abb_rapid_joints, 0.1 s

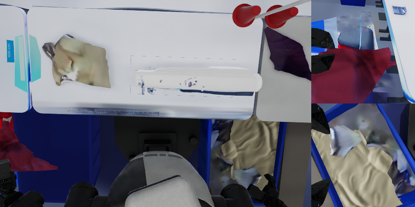R joints 71 -16 -38 -78 50 -25 30, -243 -551 -68, -4 -9 -100, 88 -47 0, 92. L joints 61 5 60 -121 -15 39 -35, -56 714 114, 18 57 -80, 2 -82 -57, 9. Camera 446 9 1176, -20 0 -98, 0 -100 0
T_ROB_R: MoveAbsJ [70.7,-15.9,-38.2,-78.0,49.9,-25.4,29.8], vmax, fine, tool0;
T_ROB_R: g_MoveTo 92.4;
T_ROB_L: MoveAbsJ [61.2,4.9,60.0,-120.5,-15.5,38.7,-34.8], vmax, fine, tool0;
T_ROB_L: g_MoveTo 9.4;

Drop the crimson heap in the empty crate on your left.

T_ROB_L: MoveAbsJ [64.4,4.6,57.8,-111.8,-12.3,32.1,-32.8], vmax, fine, tool0;
T_ROB_L: g_MoveTo 0.0;
